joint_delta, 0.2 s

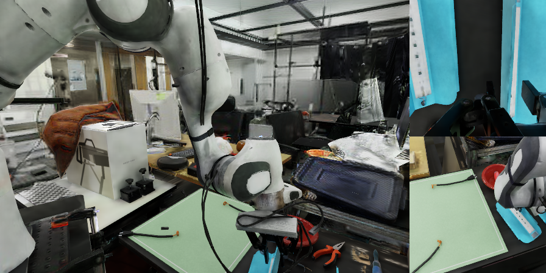R joints -23 54 1 -106 -23 166 -31, 583 -228 80, 8 -13 -99, -48 86 -15, 38. Camera 146 -540 552, 55 80 -23, 82 -57 -2

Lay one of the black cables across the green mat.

R519391505392517488564499
